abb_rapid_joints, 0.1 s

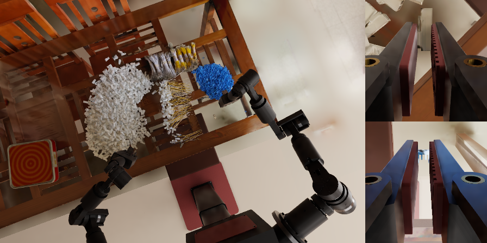R joints -51 75 96 -85 28 120 24, 523 -258 44, 1 0 -100, 2 -100 0, 8. L joints 48 67 -64 -104 -50 106 -19, 436 303 50, 10 -9 -99, -72 -69 -1, 9. Camera 376 44 1375, 10 -4 -99, -34 -94 0
T_ROB_R: MoveAbsJ [-51.5,74.6,96.1,-85.5,28.4,119.6,23.9], vmax, fine, tool0;
T_ROB_R: g_MoveTo 7.6;
T_ROB_L: MoveAbsJ [48.3,67.1,-64.0,-103.7,-50.2,106.5,-18.7], vmax, fine, tool0;
T_ROB_L: g_MoveTo 9.3;

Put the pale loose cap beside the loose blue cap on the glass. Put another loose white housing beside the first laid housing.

T_ROB_R: MoveAbsJ [-54.2,73.4,97.8,-89.5,30.1,121.3,24.0], vmax, fine, tool0;
T_ROB_R: g_MoveTo 0.0;
T_ROB_L: MoveAbsJ [43.3,70.6,-61.5,-102.0,-50.0,107.9,-21.8], vmax, fine, tool0;
T_ROB_L: g_MoveTo 0.0;
